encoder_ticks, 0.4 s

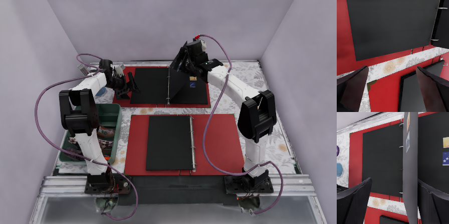R joints 28 118 104 -21 7 40, 512 -25 211, 79 29 -54, -1 -88 -48, 66. L joints 2 119 90 -37 31 -13, 449 228 83, 37 -50 -78, 4 -83 55, 80. Camera -128 21 852, 52 2 -86, 0 -100 -2
2368,3385,3236,1814,2124,2502,66,2069,3399,3067,1627,2396,1897,80

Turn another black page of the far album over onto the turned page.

2357,3381,3240,1825,2143,2498,65,1961,3137,2832,2006,2359,1526,80
